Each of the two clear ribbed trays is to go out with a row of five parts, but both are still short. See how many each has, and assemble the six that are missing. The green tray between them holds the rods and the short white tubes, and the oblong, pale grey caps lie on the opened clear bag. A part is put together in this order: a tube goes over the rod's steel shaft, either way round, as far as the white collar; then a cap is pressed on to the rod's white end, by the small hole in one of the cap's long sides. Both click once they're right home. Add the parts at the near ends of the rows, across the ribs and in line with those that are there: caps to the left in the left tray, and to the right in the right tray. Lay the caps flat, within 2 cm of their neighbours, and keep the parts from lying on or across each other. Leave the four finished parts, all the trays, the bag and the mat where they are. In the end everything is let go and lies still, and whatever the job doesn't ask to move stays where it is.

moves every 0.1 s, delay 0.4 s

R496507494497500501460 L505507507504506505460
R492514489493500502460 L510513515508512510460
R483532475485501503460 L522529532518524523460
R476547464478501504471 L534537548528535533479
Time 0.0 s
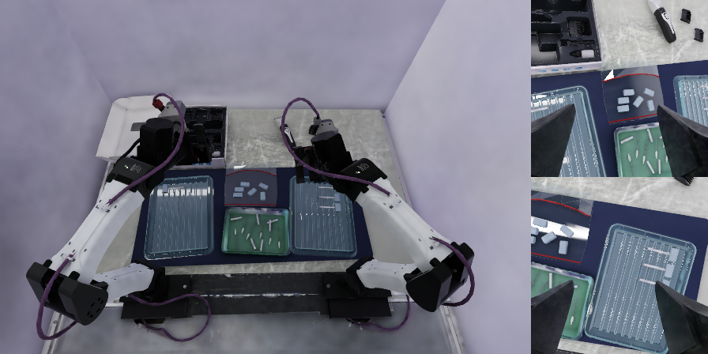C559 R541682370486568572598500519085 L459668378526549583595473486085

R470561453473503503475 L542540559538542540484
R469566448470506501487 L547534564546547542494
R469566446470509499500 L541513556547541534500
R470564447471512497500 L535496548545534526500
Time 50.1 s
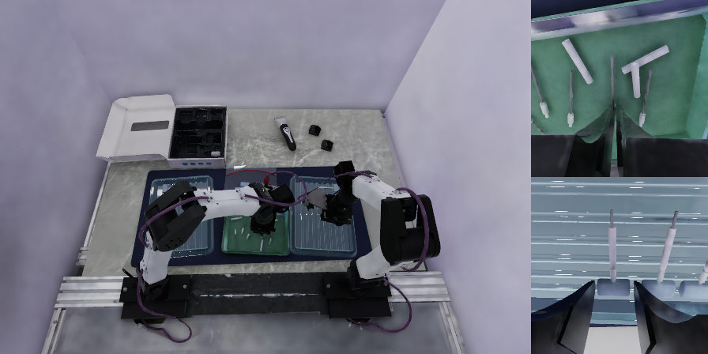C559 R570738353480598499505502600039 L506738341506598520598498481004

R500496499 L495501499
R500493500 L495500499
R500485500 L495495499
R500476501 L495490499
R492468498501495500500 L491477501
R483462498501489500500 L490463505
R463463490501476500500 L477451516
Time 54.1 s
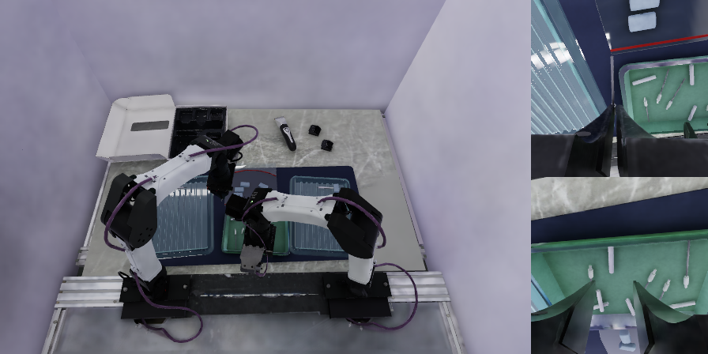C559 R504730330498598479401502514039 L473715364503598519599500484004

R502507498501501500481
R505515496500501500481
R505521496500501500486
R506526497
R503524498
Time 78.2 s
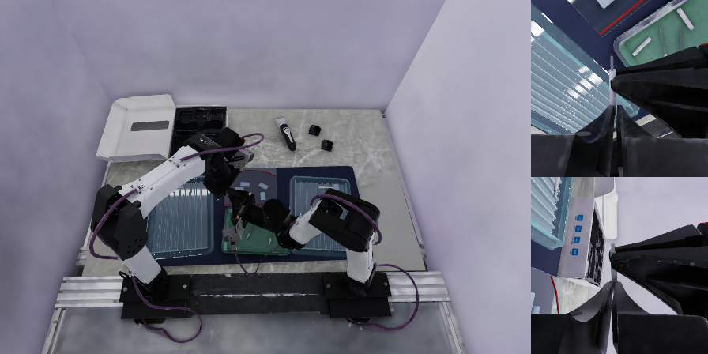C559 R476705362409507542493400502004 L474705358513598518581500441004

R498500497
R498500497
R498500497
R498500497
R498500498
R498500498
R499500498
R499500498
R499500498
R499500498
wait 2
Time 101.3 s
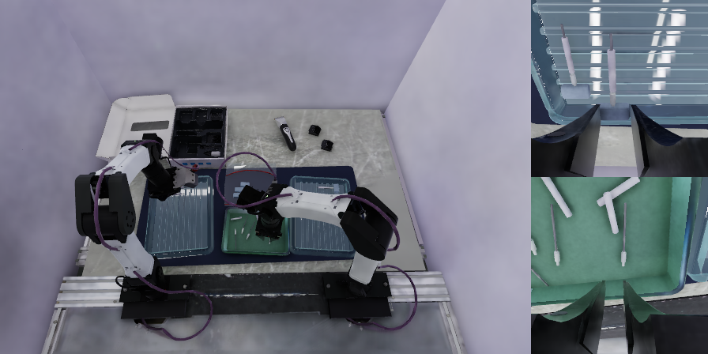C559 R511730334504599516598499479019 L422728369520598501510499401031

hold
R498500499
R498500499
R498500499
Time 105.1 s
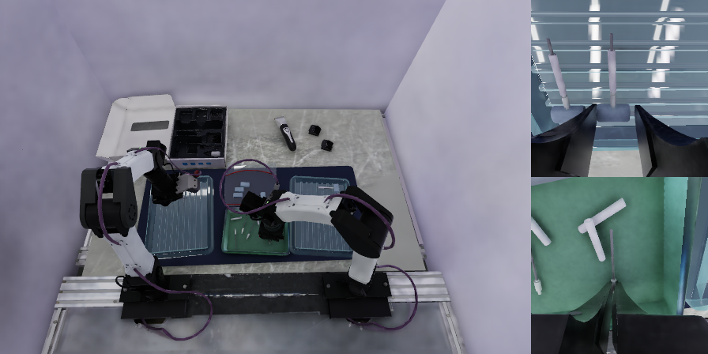C559 R513738335506598519598498478004 L422737370520598501510498401039

R502495499 L500484501
R502489499 L500476502
R506476502499499500497 L507468500500497502500
R508462506500498501497 L515462500500493503500
R524452519501492503497 L535462493499484506500
R534444534503487506497 L553465485497476508500
R549444548506481508497 L567469479498467509500
R559449551507475506497 L571470477500460510500
R565456549510470503497 L571470478504454509500
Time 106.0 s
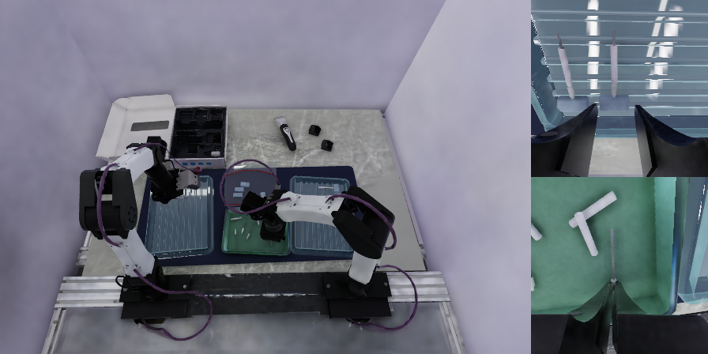C559 R516735334507598517598496480004 L426731370517598501514498401039

R567461546511467499497 L571470480507451508500
R565463544514466496497 L572477481510450505500
R561463544516466495497 L572485481511449503500
R547466538516470495497 L572499481511449500500
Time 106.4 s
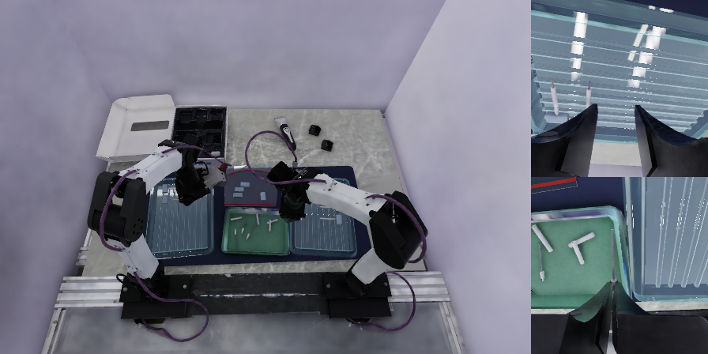C559 R531720351496597523599507490004 L449725364508600501536498407039

R534466535516475496497 L573509482512449498500
R515470528514481498497 L574513485514450494500
R504472523513486500497 L579514490517451490500
R499475519511491501497 L581512494519453486500
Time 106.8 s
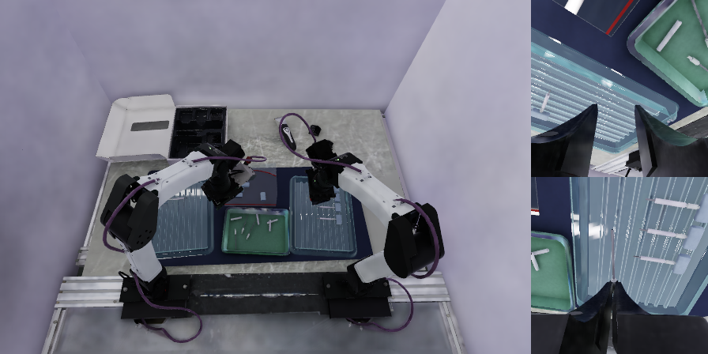C559 R552715361493596528599504512004 L473720357501599511568507427039

R499476518511495502497 L581510496519454483500
R499476518510497502497 L567506500516462484500
R499476518510498502497 L553503504514469485500
R500478516509499502497 L533497509511478489500
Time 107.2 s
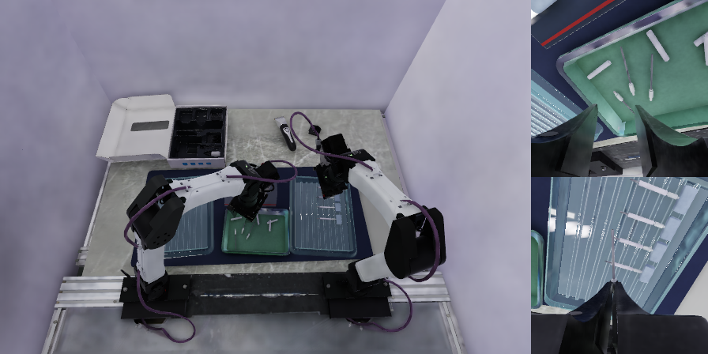C559 R556713364491595530596501527004 L494727348496598520591512460039

R500486510507499501497 L520494512508485492500
R500495504 L513492513507491495500
L511492512506494496500
R500503500 L509493510505496497500
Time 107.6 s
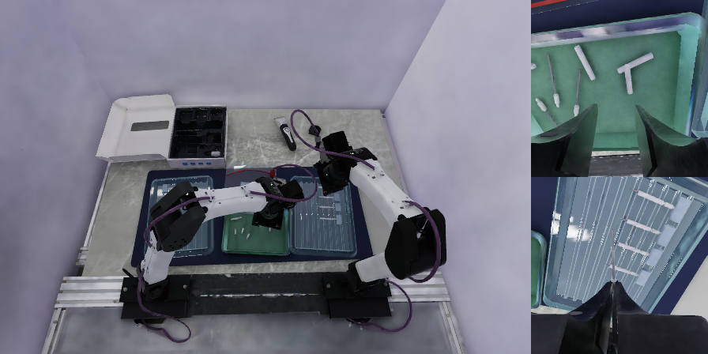C559 R556709368489593536596500529004 L510731344499596529599505487039

R500503500 L508494510505497497500
R500503500 L507495508504498498500
R500503499 L505497506503499498500
R500503499 L503498503
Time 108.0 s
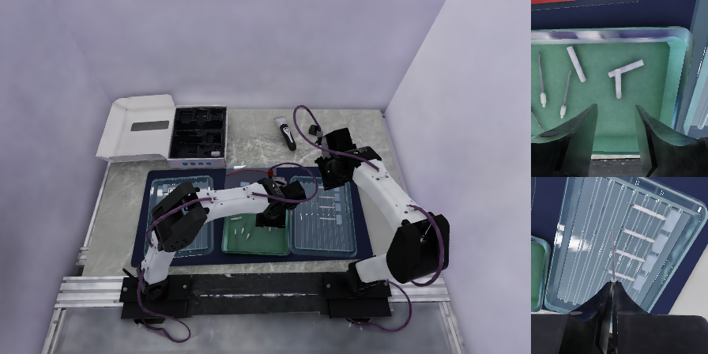C559 R556707369488591539596500530004 L512730346499595531600503494039

R500503499
R500503499
R500503499
R500503499
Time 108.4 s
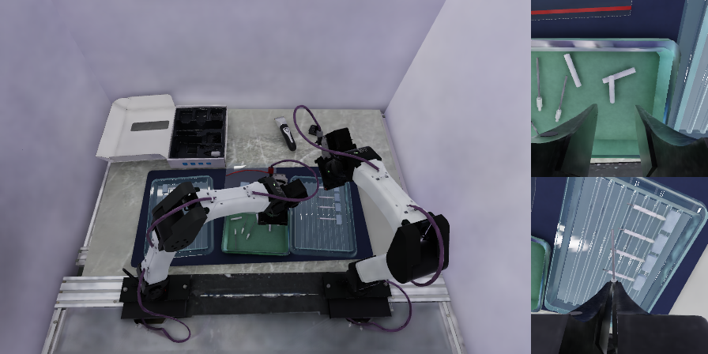C559 R556706369488591539596500530004 L513729348501594535600501496039

R500503499
R500503499
R500502499
hold
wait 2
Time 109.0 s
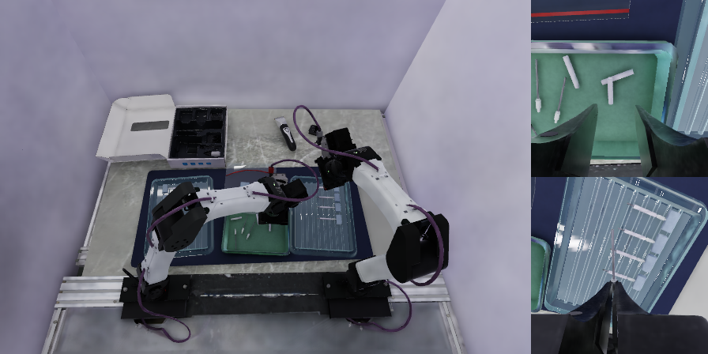C559 R556707369488591539596500530004 L514729348501594535600500496039

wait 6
L497508499501500500481
L495515498501500500481
L495521498501499501487
L496521500
L500517503
L500517502
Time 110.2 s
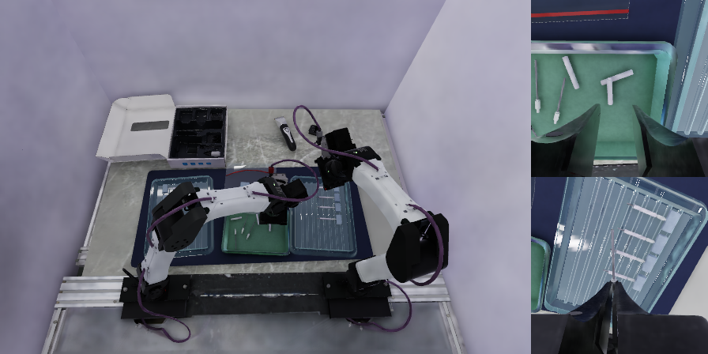C559 R556707369488591539596500530004 L513731348501594535600500496021

L498515501
L497512501
L496509501
L496508500
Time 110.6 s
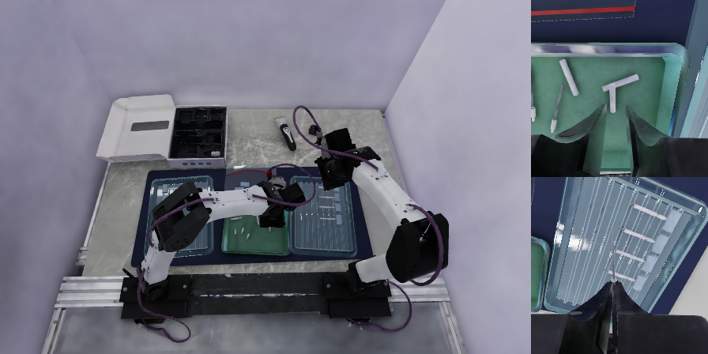C559 R556707369488591539596500530004 L513734348502593535600499496020

L495508500
L495509500
L495508500
L497505500
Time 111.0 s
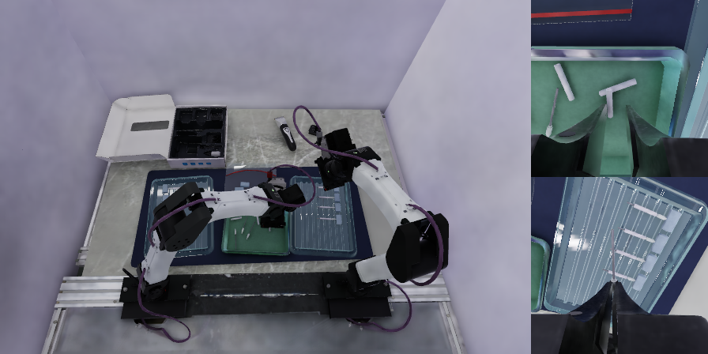C559 R556707369488591539596500530004 L513735348503593536600499496020

L498502500
hold
hold
L499501500501500500480
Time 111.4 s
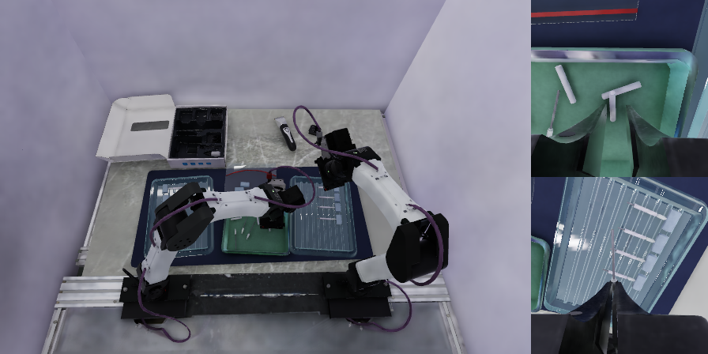C559 R556707369488592539596500530004 L512737348501593536600501496020

L499501500501500500480
L498501499500501501488
L496501498
L497501498
